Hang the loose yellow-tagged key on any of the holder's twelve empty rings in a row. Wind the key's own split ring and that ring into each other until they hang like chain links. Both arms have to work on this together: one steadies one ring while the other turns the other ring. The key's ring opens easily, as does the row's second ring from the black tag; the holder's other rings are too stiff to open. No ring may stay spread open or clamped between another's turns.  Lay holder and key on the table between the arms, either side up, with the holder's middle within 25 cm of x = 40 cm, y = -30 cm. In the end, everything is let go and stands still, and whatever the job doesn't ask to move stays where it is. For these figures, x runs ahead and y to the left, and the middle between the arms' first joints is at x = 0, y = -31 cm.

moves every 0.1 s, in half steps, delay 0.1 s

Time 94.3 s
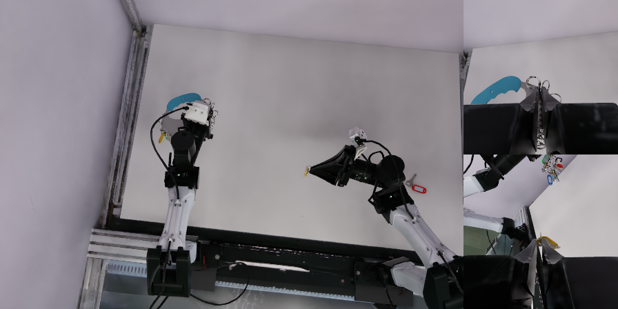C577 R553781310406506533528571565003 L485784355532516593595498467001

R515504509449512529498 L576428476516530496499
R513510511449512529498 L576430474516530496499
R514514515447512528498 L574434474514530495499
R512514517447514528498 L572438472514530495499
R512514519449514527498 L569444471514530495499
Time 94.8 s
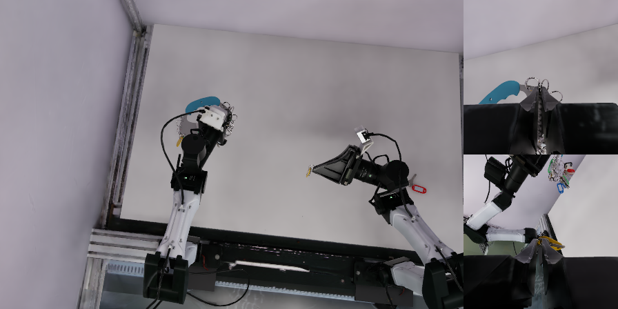C577 R554778310407499536516588544003 L498779350548513587587498452001

R512514521449516527498 L569448469514530495499
R515518525452516525498 L569450469514532495499
R515518527454518523498 L567454467513532493499
R515520525460518520498 L567456467513532493499
R513522525464516518498 L567460465513532493499
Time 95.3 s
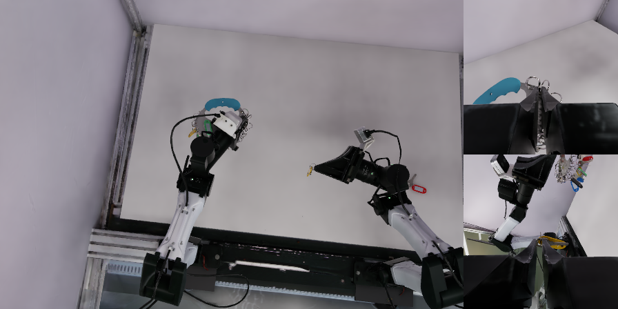C577 R555776311408494539505597525003 L509778345561512578579498438001

R512524523469516513498 L567464465513532493499
R510526523473514511498 L567468465515532490499
R510528521479512506498 L565476465515532490499
R510530519484512504498 L565486463513532491499
R508532519486512501498 L564500461509532491499
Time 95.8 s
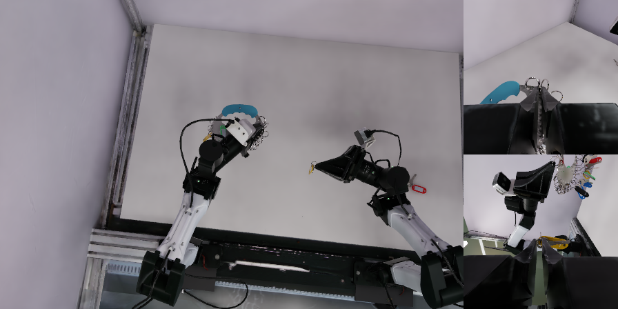C577 R555775312410492542498599514003 L520776338575508566566499425001

R508534517488512499498 L564510459505530493499
R508534517488510499498 L564512459505530491499
R508532515490508499498 L564510459505530491499
R505520512494506499498 L560510460505528489499
R505506506 L556508462505526489499
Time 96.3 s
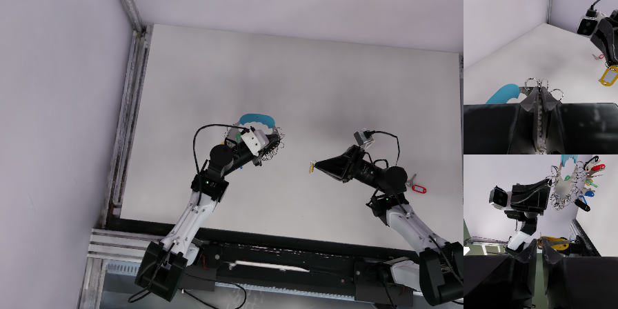C577 R556779313411494546498600509003 L531779330585506552552499415001

R502496502 L550506463505524489499
R502496500 L545502467505522489499
R502496498 L532496475505516489499
R500496496 L528496479503514492499
R500496496 L524496481503512492499
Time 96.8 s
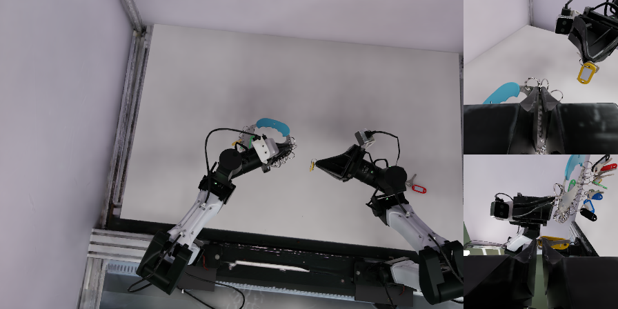C577 R557779314412495548498600508003 L539782324591503542542499409001

R500496496 L524498481501512492499
R500496496 L518500484501510494499
R500496496 L516500484499510494499
R500496496 L516500484499510494499
R500496496 L518502484499510494499
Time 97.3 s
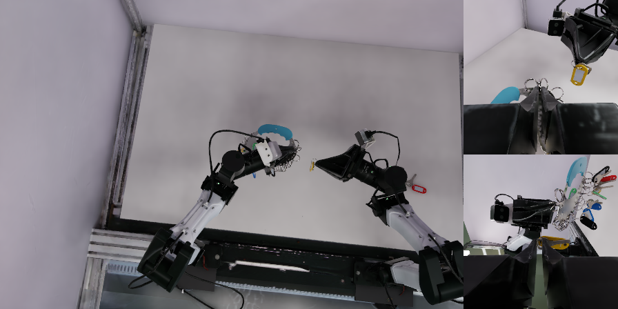C577 R557779314412495548498600508003 L542782322593501538538500407001

L518504484499510494499
L517504486499508494499
L513502489499506494499
L509500491499506494499
L507498491497504494499
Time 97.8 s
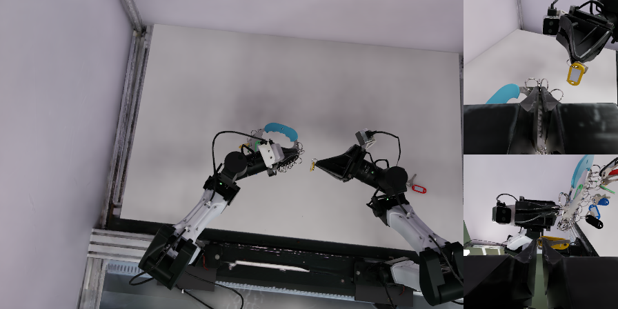C577 R557778314412494548498600509003 L544783321594500535535501406001

L505498493498504496499
L505500493
L505500493
L503500494
L504500496
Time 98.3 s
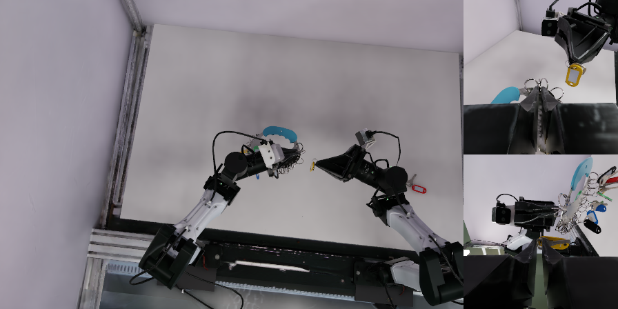C577 R557779314412494548498600509003 L544783320594499534534500406001

hold
hold
hold
hold
hold
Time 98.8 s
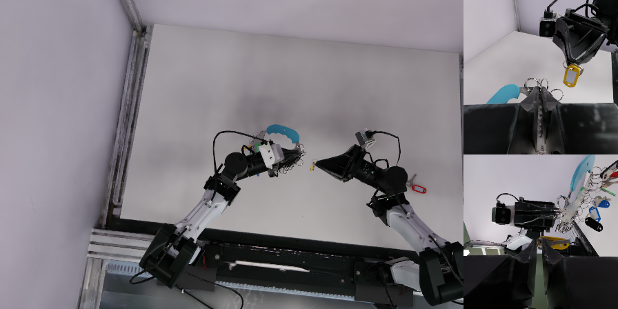C577 R557779314412495548498600509003 L545783320594499533533499406001

hold
hold
hold
hold
hold
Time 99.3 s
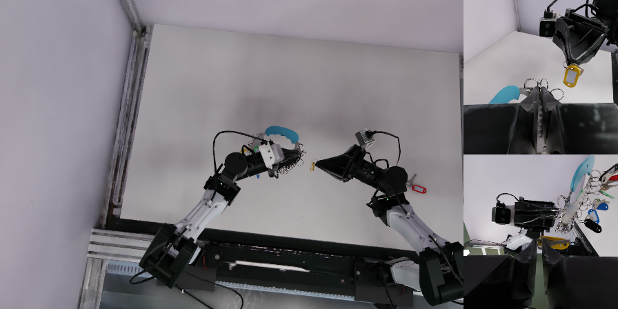C577 R557779314412495547498600509003 L545783320594499533533499406001

hold
hold
hold
hold
hold
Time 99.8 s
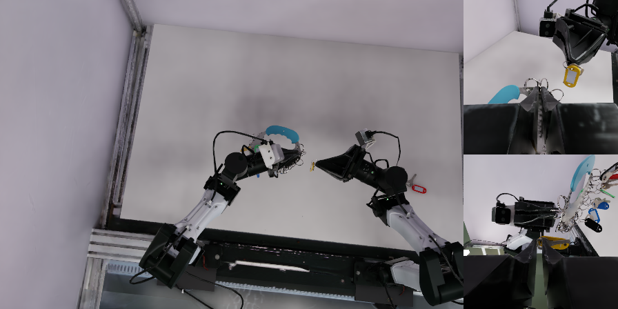C577 R557779314412495547498600509003 L545783320594499533533499406001

hold
hold
hold
hold
hold
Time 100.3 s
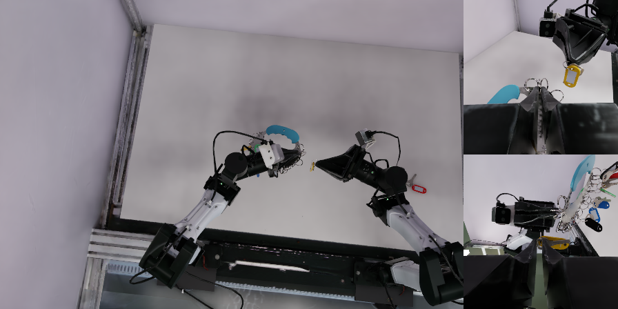C577 R557779314412495547498600509003 L545783320594499533533499406001

hold
hold
hold
hold
hold
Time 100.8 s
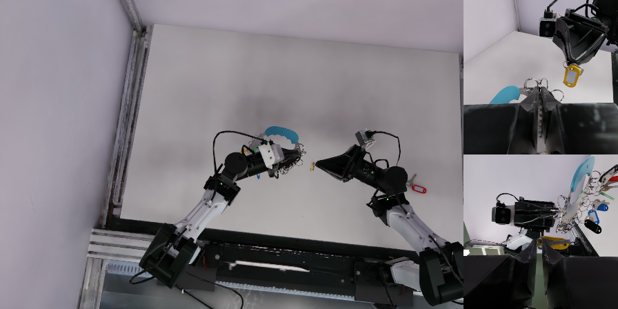C577 R557779314412495547498600509003 L545783320594499533533499406001

hold
hold
hold
hold
hold
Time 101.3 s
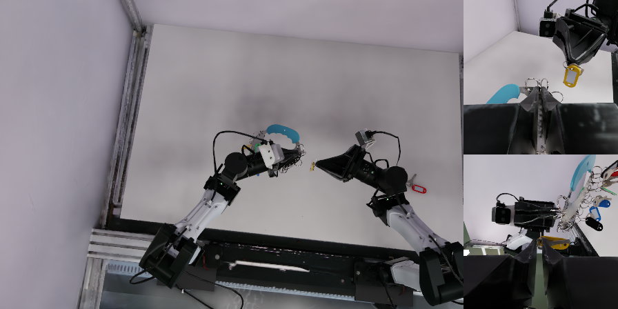C577 R557779314412495547498600509003 L545783320594499533533499406001

hold
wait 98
R498504500 L498502500
R496506502 L498506500
R494510503498498500498 L494512501500496500499
R490516505500496500498 L492518503
